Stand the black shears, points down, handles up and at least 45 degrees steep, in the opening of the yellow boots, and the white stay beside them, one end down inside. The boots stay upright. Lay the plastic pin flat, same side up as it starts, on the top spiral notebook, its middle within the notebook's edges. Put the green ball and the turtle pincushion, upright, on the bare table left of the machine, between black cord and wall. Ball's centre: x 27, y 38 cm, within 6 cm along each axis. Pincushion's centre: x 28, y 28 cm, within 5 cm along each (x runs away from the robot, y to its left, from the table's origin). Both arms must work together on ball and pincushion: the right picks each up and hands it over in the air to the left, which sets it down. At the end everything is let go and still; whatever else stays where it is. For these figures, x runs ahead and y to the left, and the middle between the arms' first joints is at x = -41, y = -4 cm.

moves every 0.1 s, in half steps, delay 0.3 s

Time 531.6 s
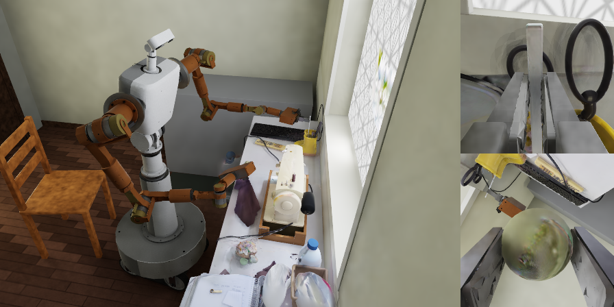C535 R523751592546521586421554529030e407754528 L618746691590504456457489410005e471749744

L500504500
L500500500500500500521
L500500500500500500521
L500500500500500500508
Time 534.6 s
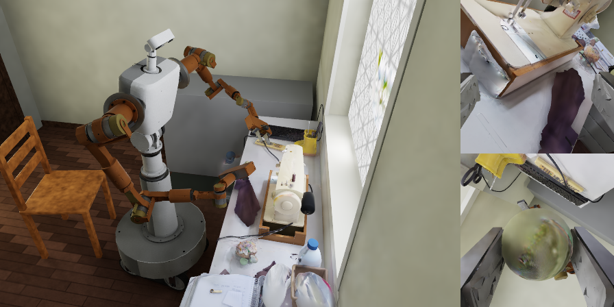C535 R523752592546521586421554529030e407754528 L546749635521528406429438465057e485726774

L433498393493534526500
L459500417494524517500
L482502439495514510500e515534431
L493506462498506505500
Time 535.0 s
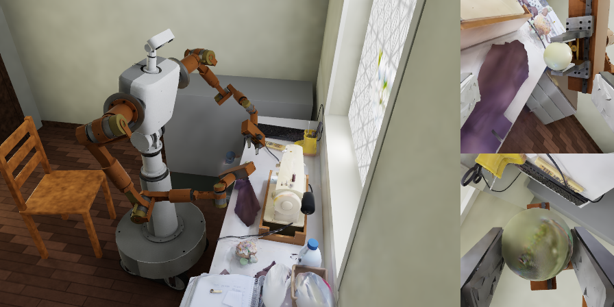C535 R523752592546521586421554529030e407754528 L529748613490524403437423487057e500730761

L495502474
L496502489
hold
hold
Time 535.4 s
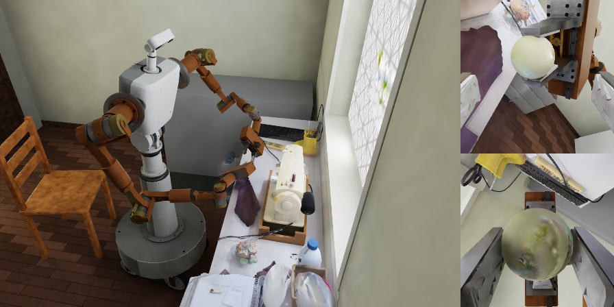C535 R523752592546521586421554529030e407754528 L524749601479520404442419495057e504737748

hold
L500504483
L498508467
L496508459
L494506460
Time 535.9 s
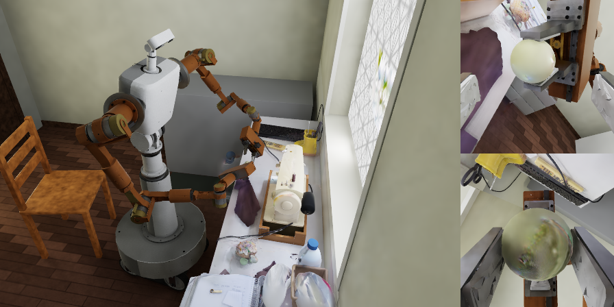C535 R523752592546521586421554529030e407754528 L524749600479520404442419495057e504737746

L493506462
L491506465
L495504481
L498500494
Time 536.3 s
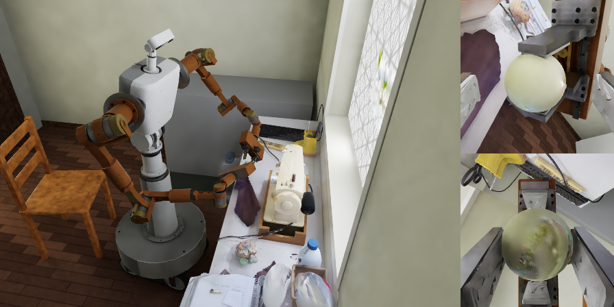C535 R523752592546521586421554529030e407754528 L523751592479520404442419495057e506739740

L500500500501500502466
L500500500501500502466
L500500500500502500484
L500500500500500500492
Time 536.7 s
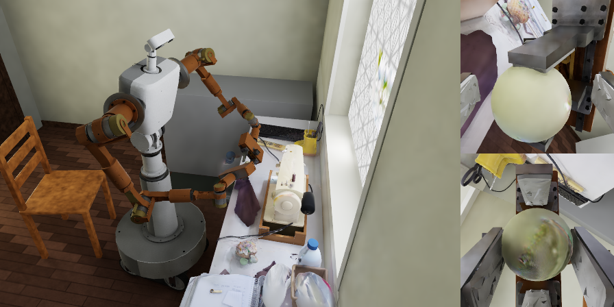C535 R523752592546521586421554529030e407754528 L522751589479520404442418495047e506740737

L500500500500500500492
L500500500500500500492
hold
hold
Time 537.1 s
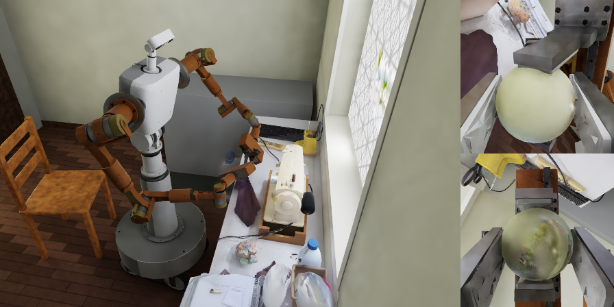C535 R523751592546521586421554529030e407754528 L522752588479520404442418495031e506740737

hold
hold
R500500500500500500523
R500500500500500500523
R500500500500500500510
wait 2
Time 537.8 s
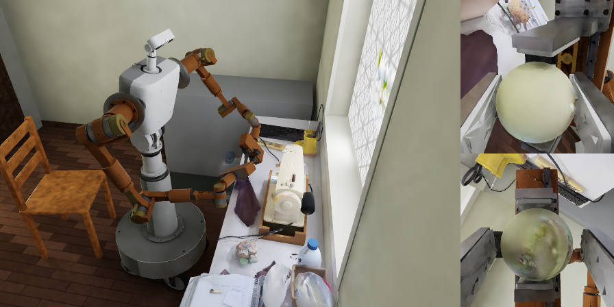C535 R523751592546521586421554529047e407754528 L522752588479520404442418495031e506740737

hold
R491496482 L506496521
R480492463 L509492541
R481492430480506499500e482512428 L532498569509490497490
R486494409463512497500e487512407 L552504590519480493490
R496498401447516494500 L568510603526472488490
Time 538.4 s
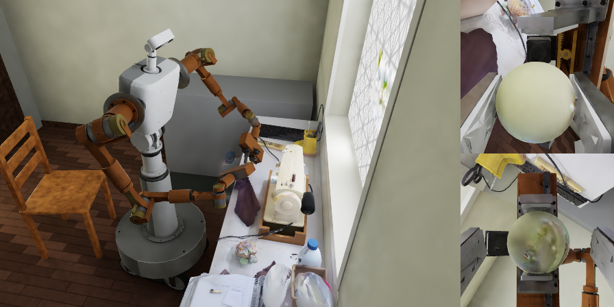C535 R522751590546521586421554529052e406754525 L523751591479520404443418495031e506738740

R502502401440520494500 L573514605529468487490e474464580
R504498401438520493500 L580516601529468487490e456488554
R504498401436518494500 L583518599530468489490
R505498398437518496500 L592522588532466488490
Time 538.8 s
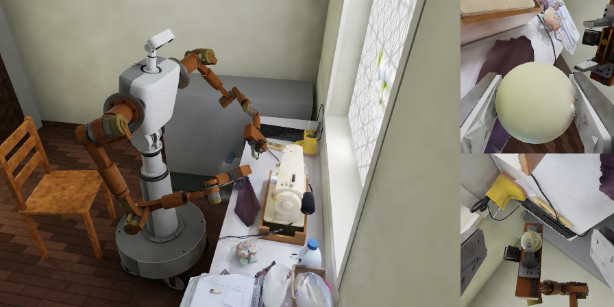C535 R519750571554544572424562519052e405756511 L535752610496535406441423474031e506731755

R506498394437518497500 L601526578531464486490
R505498385439516503500 L608532561529466487490
R506498378439516508500 L612534550530466489490
R506500372443514514500e562474466 L616536536530466489490
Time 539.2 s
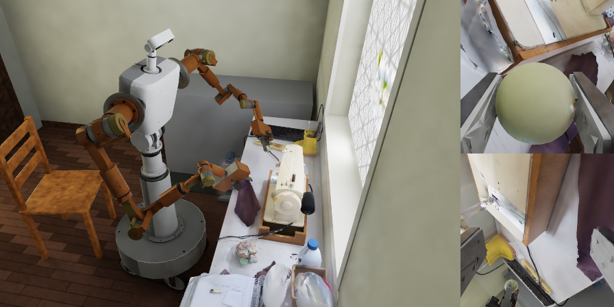C535 R520751550564568537428569498052e412754501 L553757629522555419446438444031e499730762

R504502371449510519500e560472467 L618536525527468488490
R502506371457508527500 L618538520527468488490
R502508371463506533500 L618538520528468490490e536524408
R504508371471506538500 L612540516528468490490e534522402
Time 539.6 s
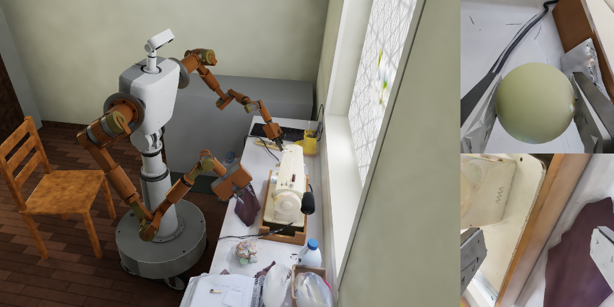C535 R520751524559581498421557478052e425749492 L577764640545567441459457419031e502735752

R502510371475506543500 L605544513528468490490
R501508382478506540500e551456466 L584554508530468489490
R502506390480506537500e543462473 L565562504530468489490
R501510423486504524500 L540554500521476492490
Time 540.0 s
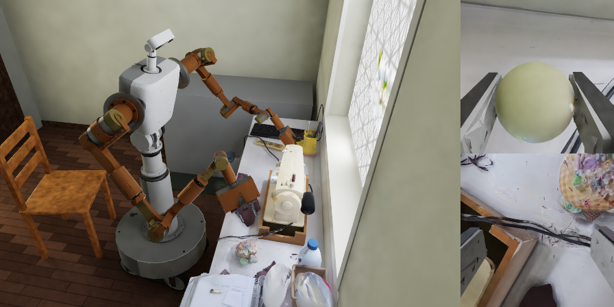C535 R520754497536590474409528470052e437741482 L602774645561573470478479405031e509740734

R504510452492502514500 L525542497513484495490
R502514476496500508500 L511530496508492497490
R502514489 L503520497
R500510496 L500510500
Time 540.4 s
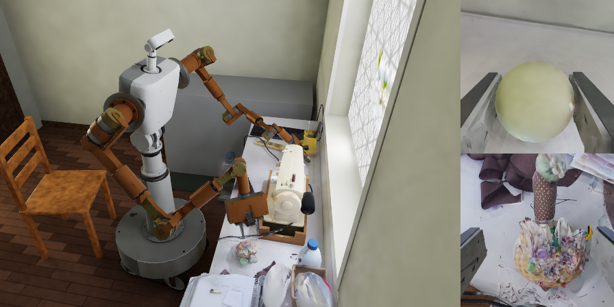C535 R521756478514591462404503471052e445734476 L614786646569572496497497400031e513741717

Re497506510
Re498506511 L500500500499500498522
L500500500500500500522
L500500500500502500509
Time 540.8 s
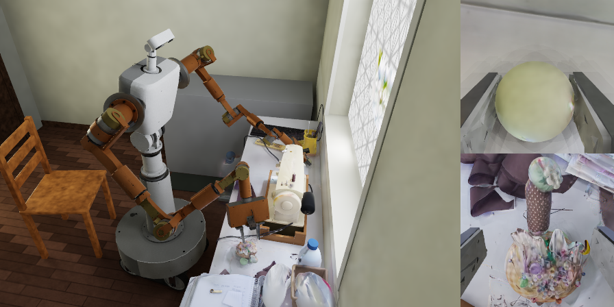C535 R521758475512591461404500471052e445733475 L615789646570571500500500400031e513741714

hold
hold
hold
hold
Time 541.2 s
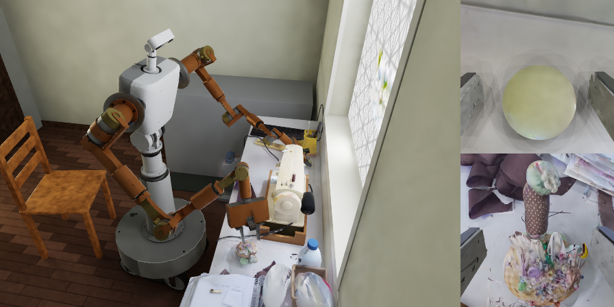C535 R521758474512591461404500471052e444734476 L615789646570571499500499400053e513742714

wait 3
R501516497500498500490
R504534492500496500490
R504548488
R503554486500496500500
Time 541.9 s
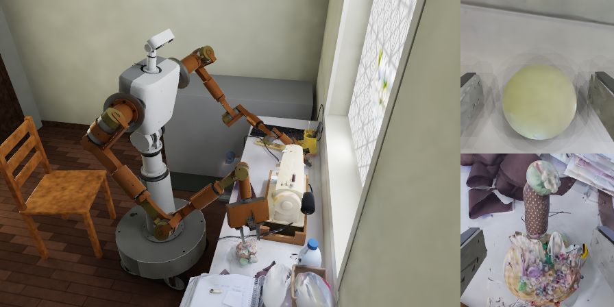C535 R521759474512591461404500470049e444734476 L615789646570571499499499400053e513742714

R503548484
R503540484e482514509
R505536485e487512511
R504534488
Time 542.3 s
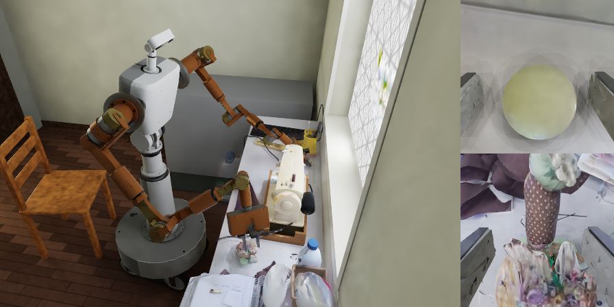C535 R522768473514591461405500468043e440737476 L615789646570571499499499400053e513742714

R502518493
R499504498
hold
hold
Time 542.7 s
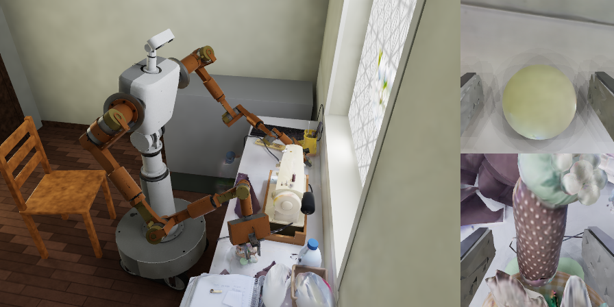C535 R523775469513591461405500468043e437739476 L615789646570571499499499400053e513742714

R500500500502500499465 L483484500
R500500500502500499465 L468468499
R500500500500500500484 L442448498497512499500
R500500500500500500491 L419432494497526499500
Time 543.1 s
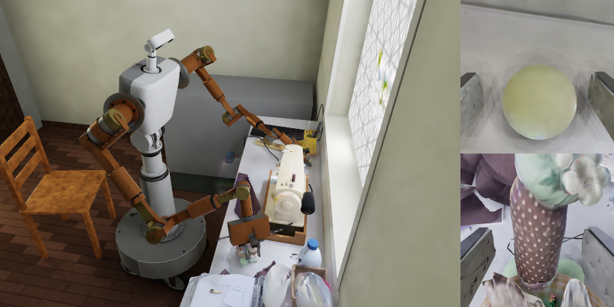C535 R523776469513591461405500468034e437739476 L615788646570571499499499400053e512742715

R500500500500500500492 L404430493495544498500
R500500500500500500492 L397430487492556496500
R500476500 L395432492492560496500e466476621
R500452500 L394430490492562495500e475462618
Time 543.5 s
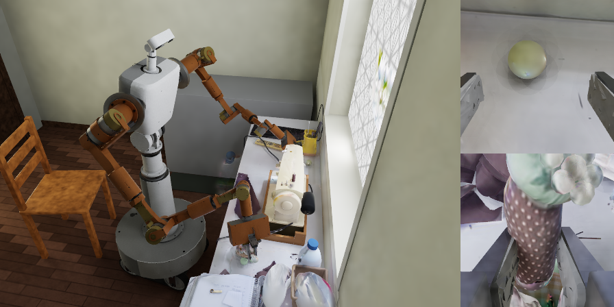C535 R523776469514591462405500467016e437739476 L601776644570570487485497401053e508742725

R501416502500486500490 L394434479492562495500
R500388504500472500490 L396438472492562495500
R474412533499454498490e491496482 L399444456492564495500
R448448562499438498490e459518487 L402450447492564496500
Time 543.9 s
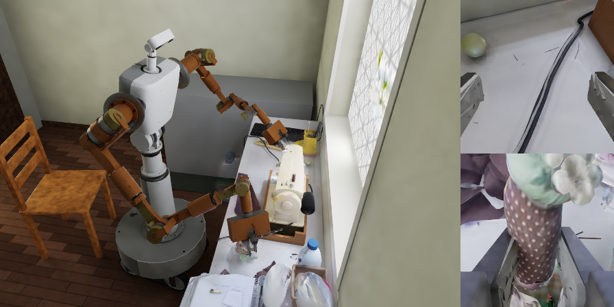C535 R522769470514592462406500465016e438738475 L578761640559566453442493418053e504736748

R431482579500434500490 L407456432492564496500
R429494586500434500490 L413462421492564495500e577438495
R438498591500432500490 L418468409492562495500e586448466
R450500595500432500490 L420472404492560495500
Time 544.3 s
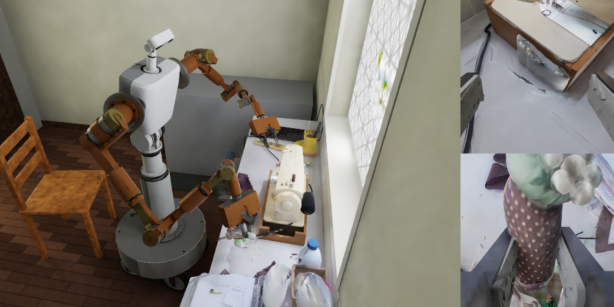C535 R516753479528591470426501433016e436737471 L556750630531560427411491455053e512721762

R468500603500432500490 L421470401492562495500
R479500612500432500490 L423470400490560497500
R497498620500432500490 L429470405490556497500e564488391
R512498626500432500490 L429472411492554496500e542514382
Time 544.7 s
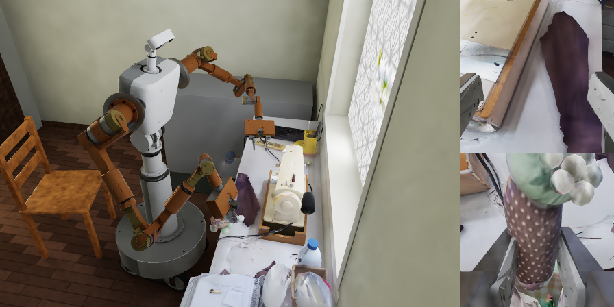C535 R504752499539591487468501405016e427740469 L537744611495555416400494502053e529710755

R520498631500432500490e544498544 L445482433495538498500
R523498632502432499490e549498552 L463490452496522500500
R522498635502432499490 L481502471498510501500
R521498633500434500490 L489506481
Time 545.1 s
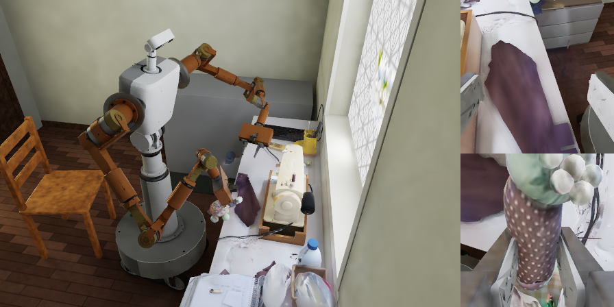C535 R504752524540591507518500402016e431740472 L522740592464551422409498541053e542707735

R522496630500434500490 L495504493
R522496628502434499490
R516498607502446499490e542490574
R512498585500458500490e529496574
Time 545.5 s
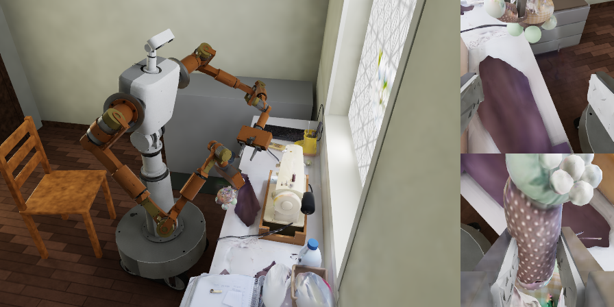C535 R509752552531591526564500423016e443738483 L518740587458550424412499547053e544709727

R505500547500478500490
R503498514
hold
hold
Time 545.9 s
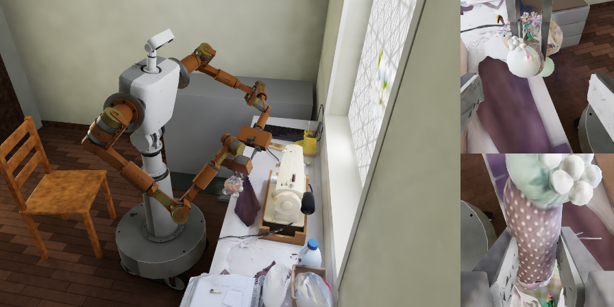C535 R512752572520591536587500451016e451735495 L518740587458550424412499547053e544709726

L496510484
L493520469
L487524464
L483522466
L482520468
